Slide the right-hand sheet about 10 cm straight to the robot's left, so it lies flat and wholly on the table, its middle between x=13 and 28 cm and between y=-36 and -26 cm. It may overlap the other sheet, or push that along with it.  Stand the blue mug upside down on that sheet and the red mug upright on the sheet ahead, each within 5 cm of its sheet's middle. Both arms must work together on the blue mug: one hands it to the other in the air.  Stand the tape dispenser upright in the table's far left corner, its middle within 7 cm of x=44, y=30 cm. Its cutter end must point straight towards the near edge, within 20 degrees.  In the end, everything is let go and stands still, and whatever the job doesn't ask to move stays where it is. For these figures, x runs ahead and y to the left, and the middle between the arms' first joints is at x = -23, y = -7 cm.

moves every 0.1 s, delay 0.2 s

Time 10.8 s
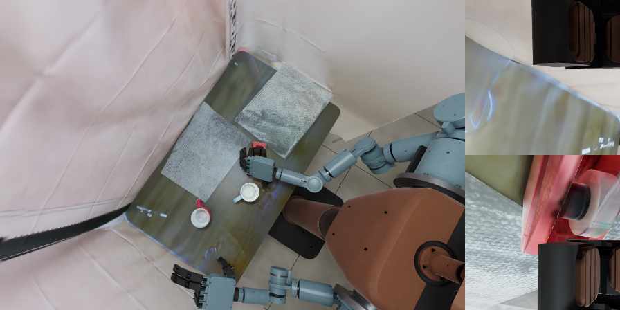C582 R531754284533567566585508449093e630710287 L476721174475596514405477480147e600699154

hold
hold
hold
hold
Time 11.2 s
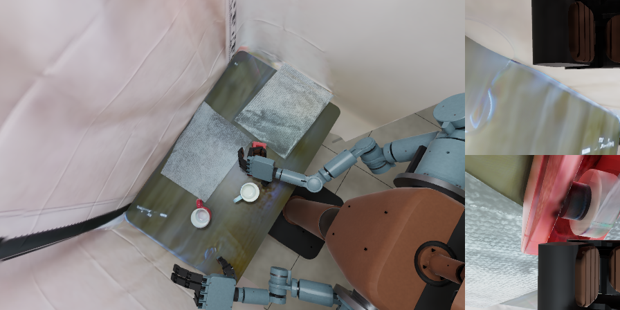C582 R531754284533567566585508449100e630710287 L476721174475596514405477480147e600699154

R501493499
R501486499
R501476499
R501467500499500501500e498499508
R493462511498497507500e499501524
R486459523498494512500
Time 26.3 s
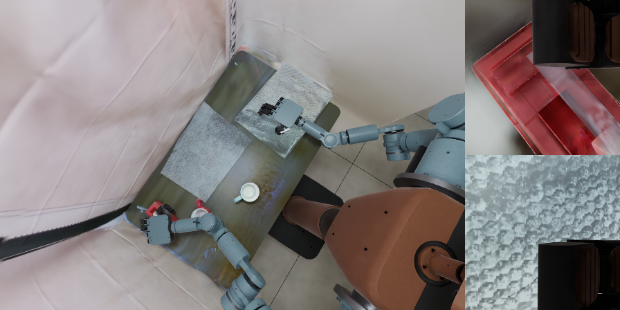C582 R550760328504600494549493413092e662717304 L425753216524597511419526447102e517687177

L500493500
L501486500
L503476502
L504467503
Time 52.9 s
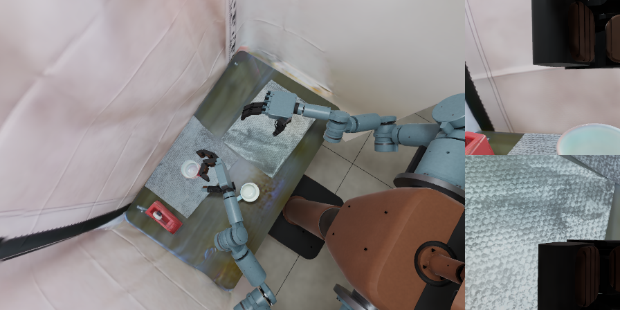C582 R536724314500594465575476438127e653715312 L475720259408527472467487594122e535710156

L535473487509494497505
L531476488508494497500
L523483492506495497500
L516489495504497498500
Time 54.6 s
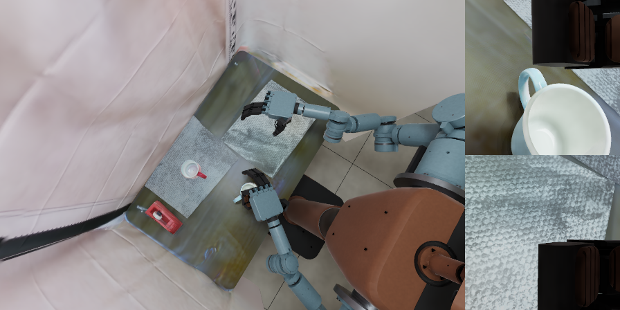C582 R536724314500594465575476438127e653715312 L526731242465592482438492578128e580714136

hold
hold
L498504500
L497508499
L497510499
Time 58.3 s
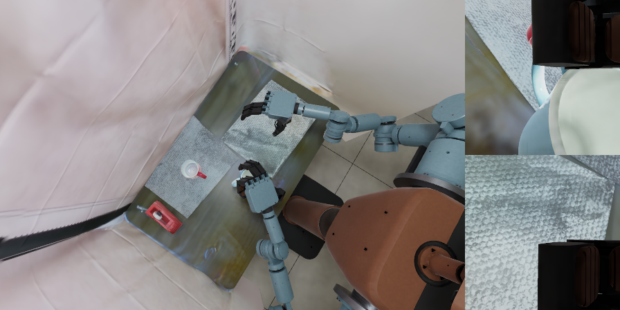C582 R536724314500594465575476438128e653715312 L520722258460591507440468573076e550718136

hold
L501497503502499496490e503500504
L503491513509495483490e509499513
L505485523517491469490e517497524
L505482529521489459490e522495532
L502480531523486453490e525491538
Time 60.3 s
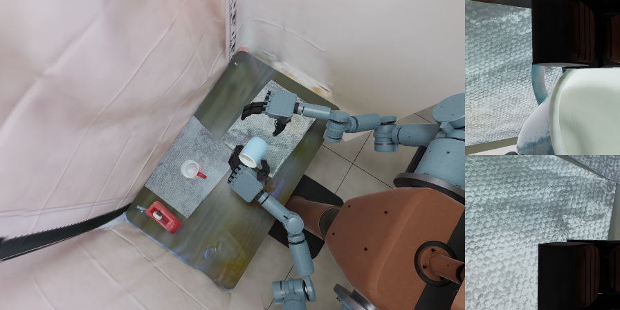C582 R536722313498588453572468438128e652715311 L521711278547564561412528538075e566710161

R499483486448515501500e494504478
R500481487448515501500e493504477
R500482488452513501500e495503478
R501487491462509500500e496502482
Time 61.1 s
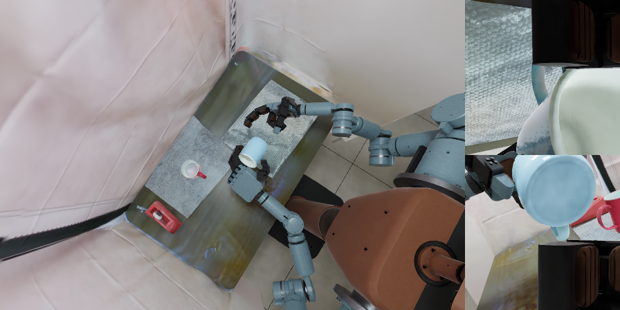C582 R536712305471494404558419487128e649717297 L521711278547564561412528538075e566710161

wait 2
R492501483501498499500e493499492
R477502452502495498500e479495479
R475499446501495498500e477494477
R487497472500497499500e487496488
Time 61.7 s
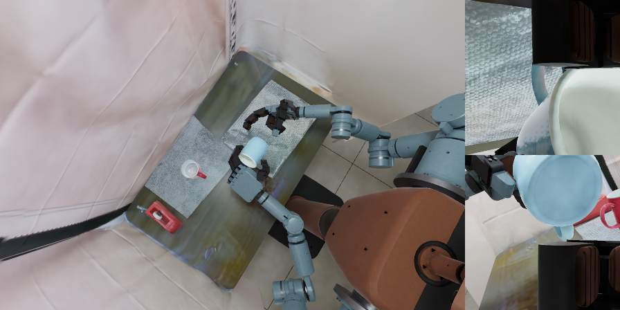C582 R532713296474496404557418488128e646717295 L521711278547564561412528538075e566710161

R497499494
hold
hold
hold
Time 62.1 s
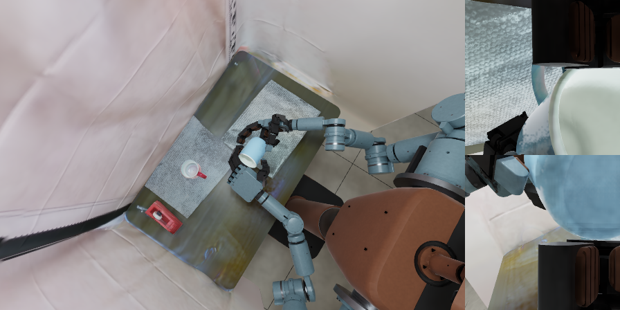C582 R528712288476496403556418490128e642716290 L521711278547564561412528538075e566710161

R500501500500500500472
R499502500500500500472
R499502500
R499502500
R500501500500500500460
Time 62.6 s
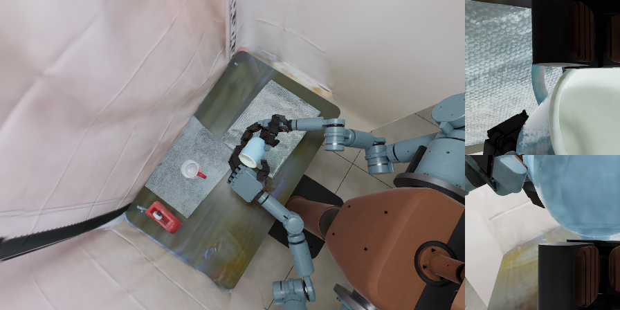C582 R528713288476496403556418490098e642716290 L521711278547564561412528538075e566710161

R500500500500500500460e501500505
R500500500500500500460e501500505
R500501501501500500460
R500500500500500500460
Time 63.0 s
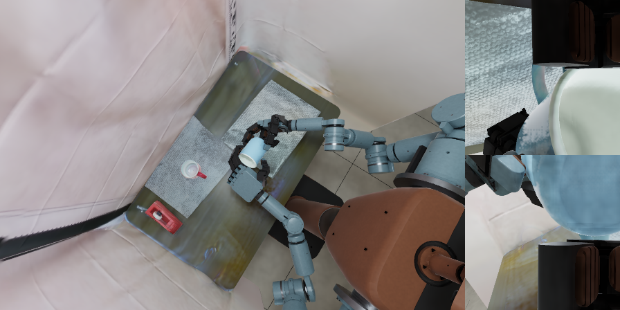C582 R528713288476495403556418490074e642716290 L521711278547564561412528538075e566710161

R500500500500500500460
hold
hold
hold
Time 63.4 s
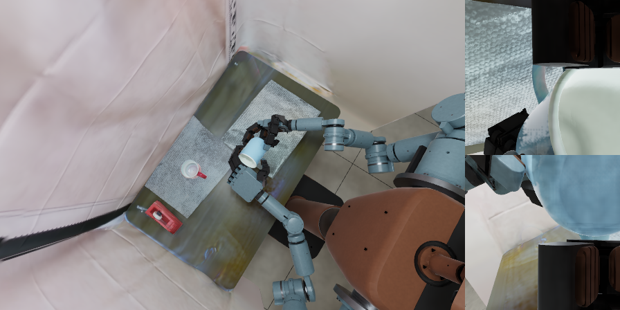C582 R528713288476496403556418490074e642716291 L521711278547564561412528538075e566710161

hold
L500500500500500500540
L499500500500500500540
L500500500500500500540
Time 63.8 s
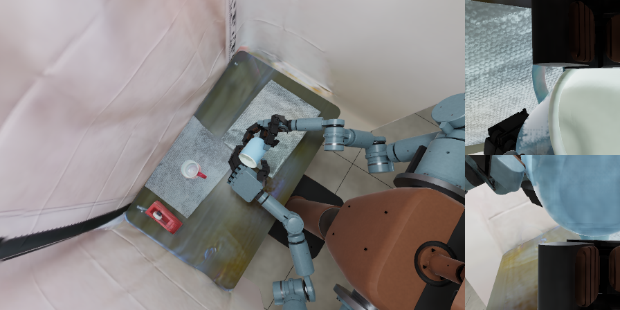C582 R528713288476496403556418490074e642716291 L521711278547564561412528539075e566710161

R500499500500500500460 L500500500500500500519
R500499500500500500460 L500501500500500500510
R500500500500500500460
hold
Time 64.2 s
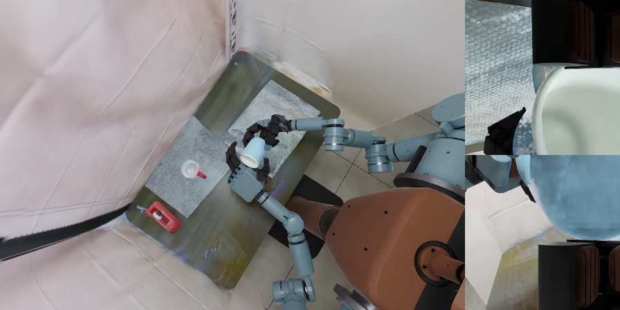C582 R528714288476496403556418489072e642716291 L521710278547564561412528539117e566710160

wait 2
L497497496
L493494492
L488488486
L485484481
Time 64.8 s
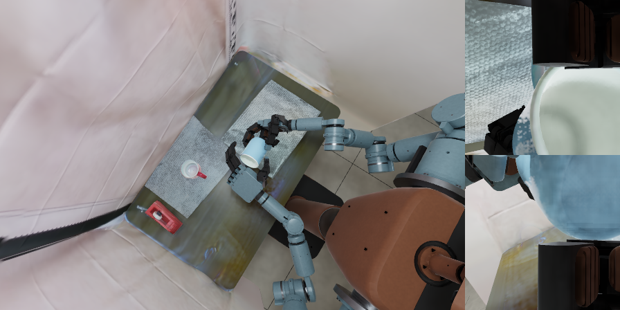C582 R528713288476496403556418489072e642716291 L520708277547564561412527539117e567710160

L486479482502499500500
L488475484503499500500
L495478492504499501500e495502497
L500482500505498501500e488503498
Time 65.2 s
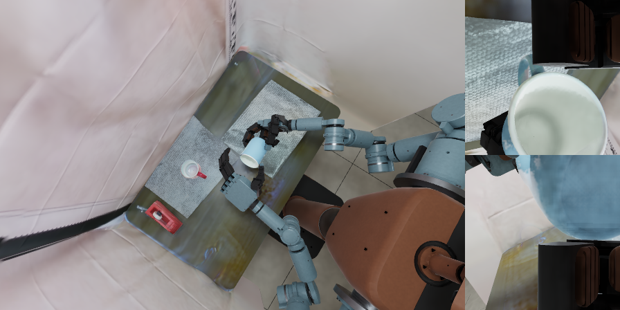C582 R528713288476496403556418489072e642716291 L514700269546564562412526539117e569711158

L501492501
hold
hold
hold
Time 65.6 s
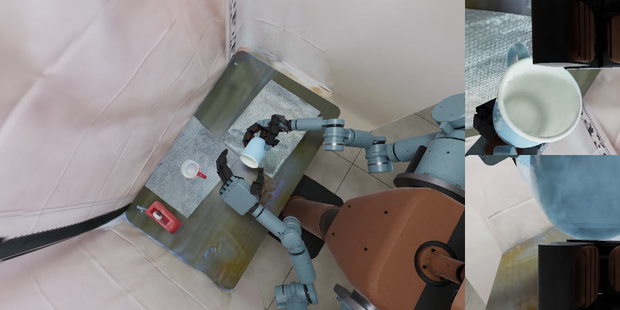C582 R528713288476496403556418489072e642716292 L514696268544561565411524538118e568711158

R501503501504499499490e501500504
R504512506517497498490e503500513
R509522515533494497490e507500525
R514530523545491494490e510499534
R518535531554488492490e513496541
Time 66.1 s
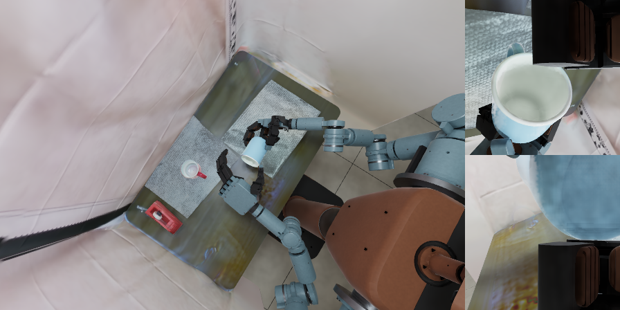C582 R530719292482523405555422470072e644715298 L514696268544561565411524538118e568711158

R523535536559486491490e516493544
R527533539560485491490e518490544
R529529539559484490490e519488542
R529524537552485490490e518487536
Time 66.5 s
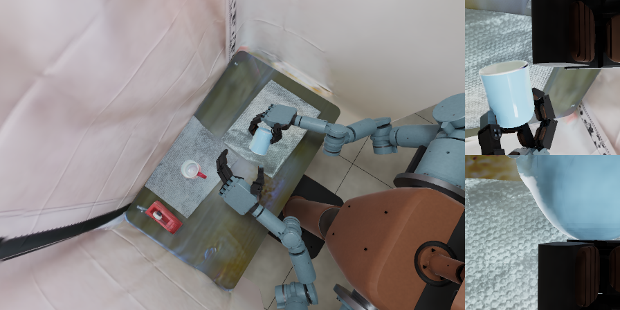C582 R539733307504590457559463428071e650713314 L514696268544561565411524538118e568711158

R526518528543485491490e517487530
R521513521533488493490e514489522
R513508512519493496490e508493513
R505503505507498498490e503497505
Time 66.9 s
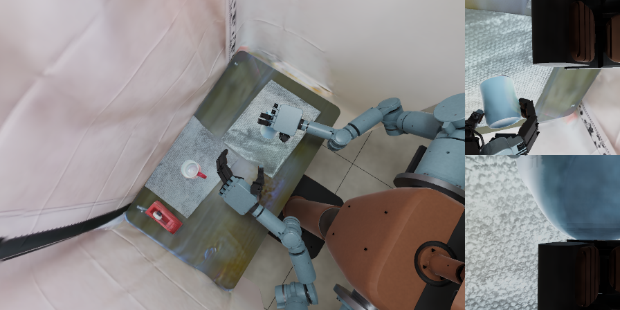C582 R550740319518595525573504432071e656708327 L514696268544561565411524538118e568711158

R501501501
hold
hold
hold
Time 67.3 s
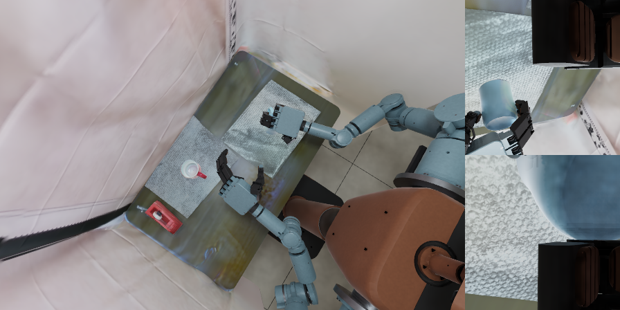C582 R551742320519593531575507434071e657707329 L514696268544561565411524538118e568711158

R500501501
R500502501
R501502500
R501502500
R500502501
R500503500
R500503500
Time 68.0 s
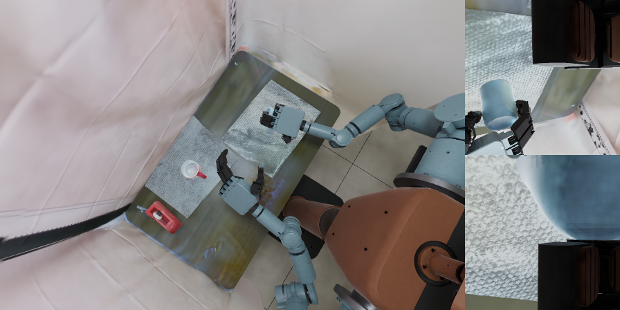C582 R551742321519593531575507434071e657707329 L514696268544561565411524538118e568711158

R500502501499500501490
R500502501
R500502501
R500503500
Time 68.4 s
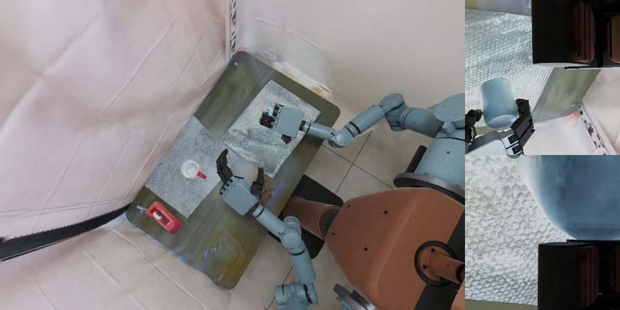C582 R551742320517594531575508434071e657707329 L514696268544561565411524538118e568711158

R500503500
R500502500
R500502500
R500503500
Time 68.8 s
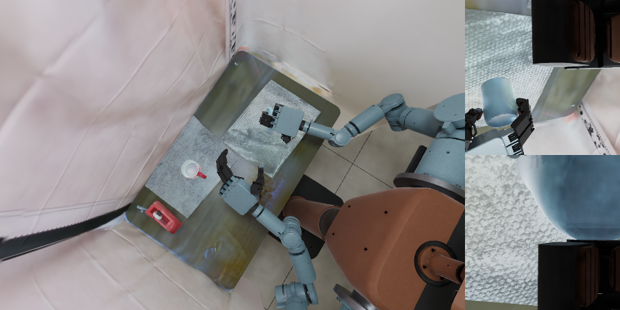C582 R551743321518593531575508434071e657707329 L514696268544561565411524538118e568711158

R501503500
R500503500
R500503500
R500500500
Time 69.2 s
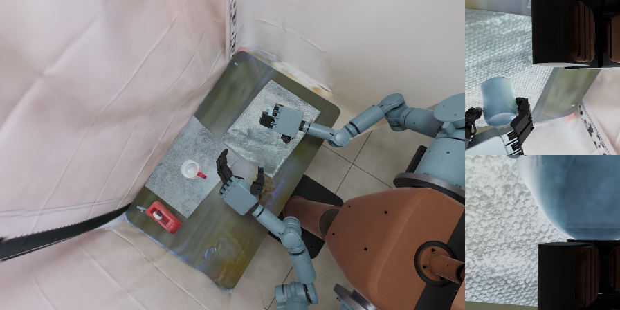C582 R551744321517594531575508434071e657707329 L514696268544561565411524538118e568711158

R500500500
hold
hold
R500500500500500500540
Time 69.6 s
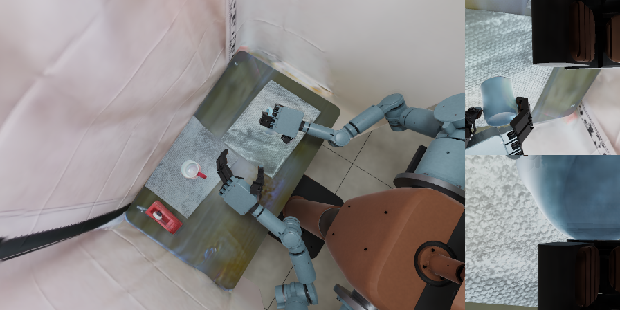C582 R551744321517593531575508434071e657707329 L514696268544561565411524538118e568711158

R500500500500500500540
R500500500500500500540
R500500500500500500524
R500501500500500500514
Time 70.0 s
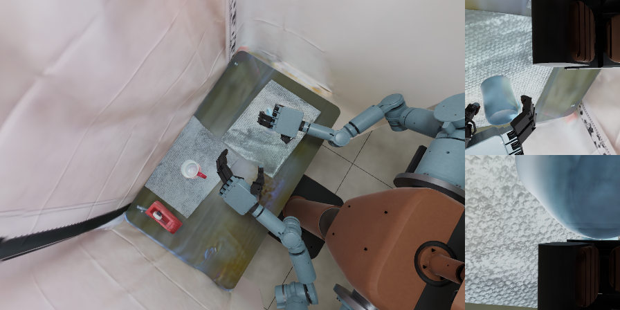C582 R551744321517593531575508434101e657707329 L514696268544561565411524538118e568711158

R500500500500500500505
hold
hold
hold
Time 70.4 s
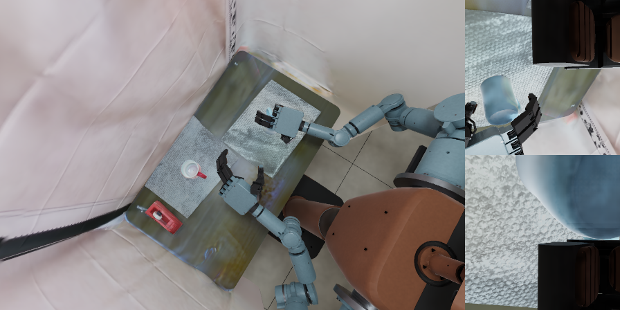C582 R551745321518593531575508434116e657707329 L514696268544561565411524538118e568711158

R499495499
R499489497
R497479494
R496472493
R496463493499500502500
R497456493499500504500
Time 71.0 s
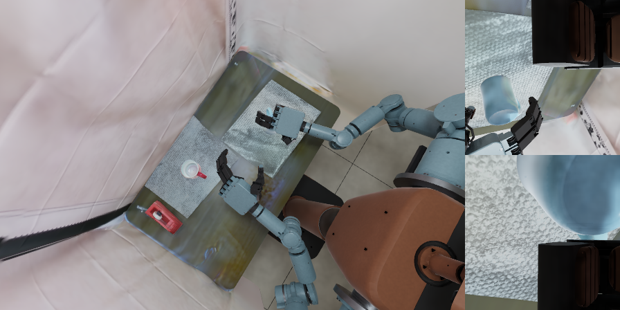C582 R551737319519593532575507434116e656707328 L514696268544561565411524538118e568711158

R498460496499500505510
R499464499500500505510
R500474500500500504507
R500482500499500503500
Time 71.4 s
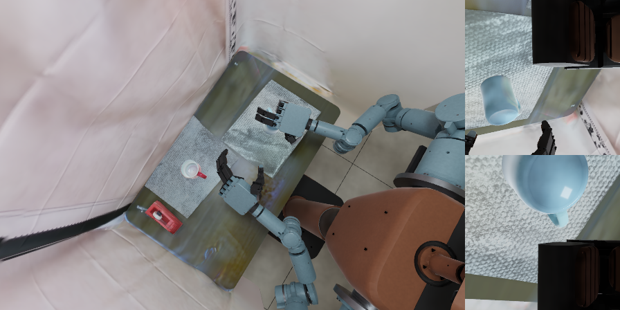C582 R550720317513594531574512434124e653707329 L514696268544561565411524538118e568711158

R500491501
R500498500
hold
hold
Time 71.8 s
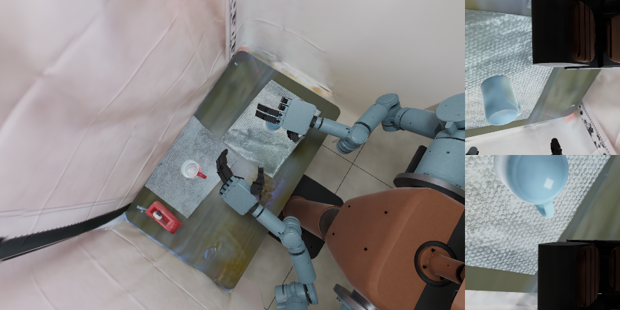C582 R550715317511595531574513434127e652707329 L514696268544561565411524538118e568711158

hold
hold
hold
hold
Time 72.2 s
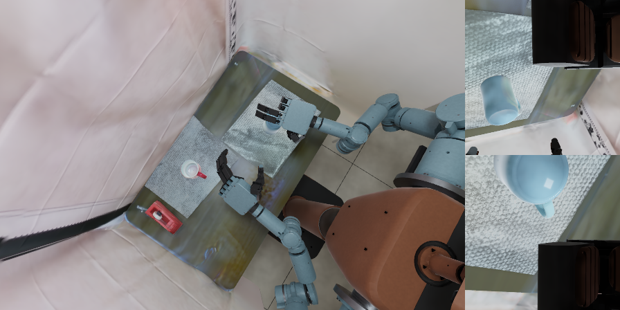C582 R550715317511595531574513434127e652707329 L514696268544561565411524538118e568711158

hold
hold
hold
hold
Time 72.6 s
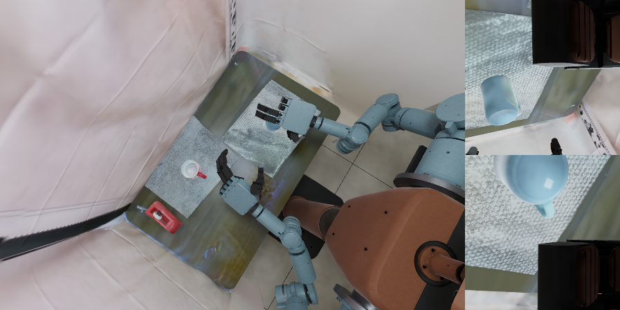C582 R550715317511595531574513434127e652707329 L514696268544561565411524538118e568711158

hold
hold
hold
hold
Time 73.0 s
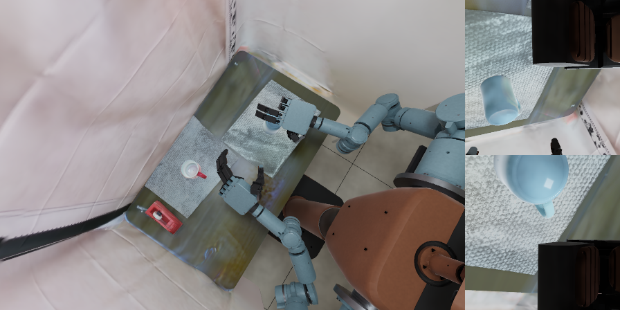C582 R550715317511595531574513434127e652707329 L514696268544561565411524538118e568711158

done
